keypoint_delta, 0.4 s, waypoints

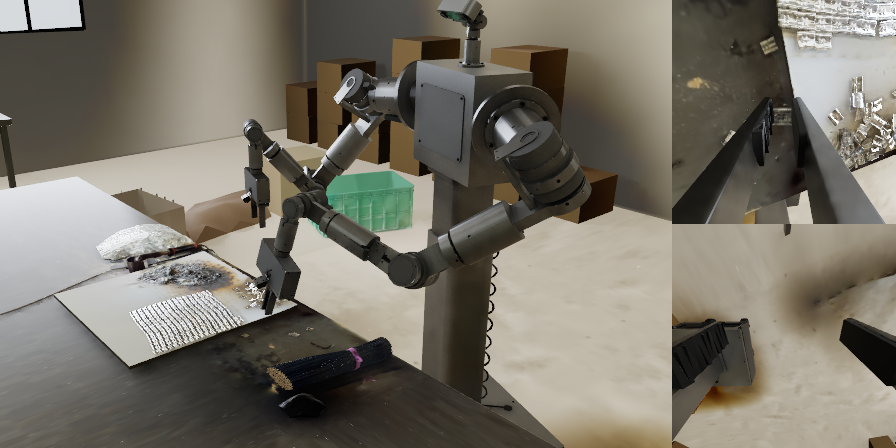R -267 807 2262, 0 100 1, -36 -1 93, 96. L -181 839 1654, -25 96 10, -43 -20 88, 15. Camera 877, 0 34 94, 100 0 0

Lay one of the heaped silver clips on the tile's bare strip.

L480508522476486515444482517
